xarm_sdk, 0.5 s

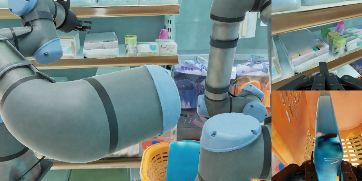R 437 -255 741, -9 53 -84, -100 -4 8, 31. L 377 184 1217, 92 -18 -35, -19 -98 0, 0. Camera -553 -192 1367, 91 19 -36, 21 -98 0
right.set_servo_cartesian([437.4, -254.5, 741.0, 174.5, 32.3, -90.8])
right.set_gripper_position(305)
left.set_servo_cartesian([377.4, 183.8, 1217.4, 179.7, -69.2, -10.9])
left.set_gripper_position(0)

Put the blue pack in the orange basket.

right.set_servo_cartesian([435.6, -254.6, 732.2, 174.4, 32.3, -90.8])
right.set_gripper_position(127)
left.set_servo_cartesian([377.6, 183.8, 1217.3, 179.9, -69.3, -11.0])
